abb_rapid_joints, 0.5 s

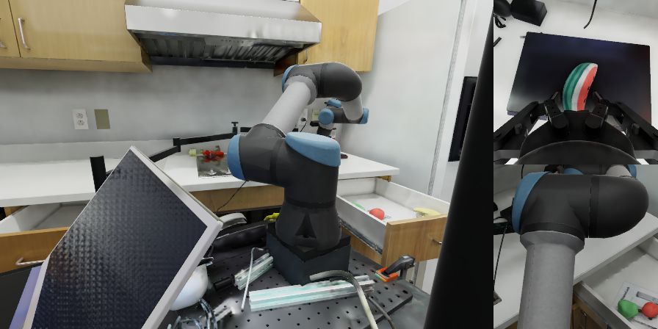R joints -148 -30 50 -121 -71 -58, 646 -636 250, 37 1 -93, 3 -100 0, 70. Camera -387 362 503, 86 -45 -24, -46 -89 0
MoveAbsJ [-148.2,-30.4,49.9,-121.1,-71.1,-57.7], vmax, fine, tool0;
g_MoveTo 70.2;

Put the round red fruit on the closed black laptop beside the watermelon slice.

MoveAbsJ [-148.8,-34.1,49.9,-117.2,-71.0,-58.3], vmax, fine, tool0;
g_MoveTo 70.1;
